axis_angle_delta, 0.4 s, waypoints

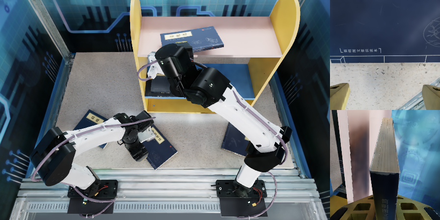R 332 -52 461, 97 -7 -25, 26 13 96, 10. L 158 137 46, 1 -1 -100, -79 -61 0, 75. Camera -167 -3 945, 50 1 -86, 0 -100 -1

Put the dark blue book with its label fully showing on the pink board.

right position: 3.6 2.7 -0.9; rotation: 0.88 -0.46 -0.13 6.9; gripper: 0.0
left position: 0.0 0.0 0.0; rotation: -0.73 -0.68 -0.01 0.1; gripper: 7.6
